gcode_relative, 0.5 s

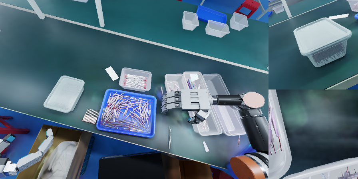R 445 -275 54, -15 -30 -94, -71 -63 32, 108, tips -101 -44 147, -142 -171 142, -115 -191 139, -84 -205 137. L 391 472 107, 94 -1 -35, -1 -100 1, 107, tips -104 45 145, -136 173 142, -106 187 141, -75 199 139. Camera 348 62 631, 41 -12 -90, -9 -99 10

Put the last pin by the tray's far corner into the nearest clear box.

T1 G91 G1 X56.5 Y9.8 Z6.1 A1.6 B-0.8 C-6.8 S109.9
T2 G91 G1 X0.0 Y0.0 Z0.0 A0.0 B0.0 C0.0 S108.8
